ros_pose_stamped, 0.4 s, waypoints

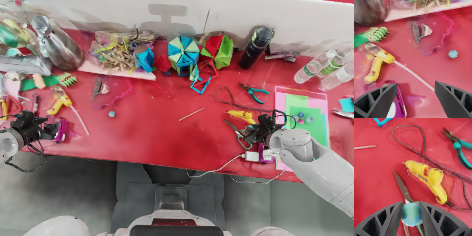R 352 -305 140, 46 20 -87, 39 -92 -1, 21. L 336 460 193, 55 -15 -82, -27 -96 -1, 58. Camera 154 10 967, 27 -2 -96, 3 -100 3
right_pose: {position: {x: 0.3523, y: -0.3048, z: 0.1396}, orientation: {x: -0.948, y: -0.189, z: -0.251, w: 0.055}}
right_gripper: {position: 0.0209}
left_pose: {position: {x: 0.3356, y: 0.4604, z: 0.1927}, orientation: {x: 0.944, y: -0.133, z: 0.299, w: 0.039}}
left_gripper: {position: 0.0579}

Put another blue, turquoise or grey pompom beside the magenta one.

right_pose: {position: {x: 0.3738, y: -0.4635, z: 0.1386}, orientation: {x: -0.963, y: -0.074, z: -0.258, w: 0.020}}
right_gripper: {position: 0.0144}
left_pose: {position: {x: 0.3356, y: 0.4603, z: 0.1927}, orientation: {x: 0.944, y: -0.133, z: 0.299, w: 0.038}}
left_gripper: {position: 0.0582}
